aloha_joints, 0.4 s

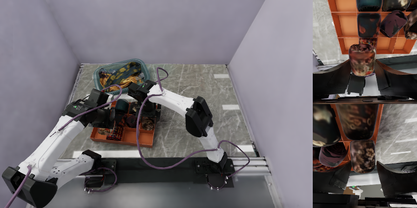R joints 53 127 114 -78 4 59, 228 37 99, 4 -7 -100, -10 -99 6, 74. L joints -23 58 55 -66 -6 -15, 173 244 162, 35 -4 -93, -12 -99 0, 60. Camera -119 10 858, 51 -2 -86, -1 -100 2
[-0.401, 1.015, 0.967, -1.156, -0.104, -0.253, 0.73, 0.928, 2.216, 1.986, -1.369, 0.072, 1.031, 0.89]

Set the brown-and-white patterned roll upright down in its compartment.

[-0.401, 1.015, 0.967, -1.156, -0.104, -0.253, 0.48, 0.929, 2.172, 1.858, -1.234, 0.080, 1.035, 0.89]
